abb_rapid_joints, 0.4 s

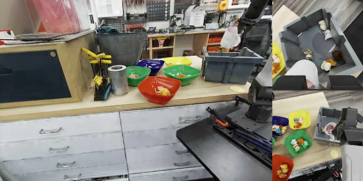R joints -41 85 95 -63 3 30, 271 -215 274, 42 -42 -80, -89 -38 -27, 7. Camera -182 564 386, 82 -33 -48, -41 -91 -6
MoveAbsJ [-40.7,85.4,95.0,-63.1,2.6,29.7], vmax, fine, tool0;
g_MoveTo 6.9;

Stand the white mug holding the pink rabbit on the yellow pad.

MoveAbsJ [-42.0,73.8,85.7,-66.9,7.2,45.7], vmax, fine, tool0;
g_MoveTo 0.0;
